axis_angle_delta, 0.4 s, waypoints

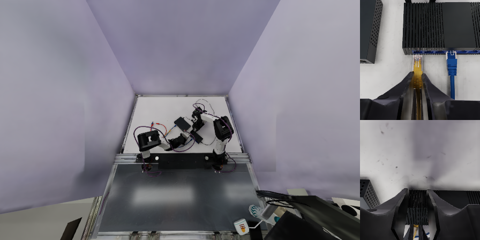R 270 -141 20, 0 0 -100, -71 -71 0, 22. L 190 -53 21, 63 -65 -41, -72 -70 0, 11. Camera -171 11 954, 52 0 -86, -1 -100 -1

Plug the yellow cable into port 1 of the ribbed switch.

right position: 0.0 0.0 0.0; rotation: 0.47 -0.64 0.61 0.5; gripper: 2.2
left position: 0.6 -0.5 0.2; rotation: -0.49 -0.26 0.83 0.1; gripper: 0.0
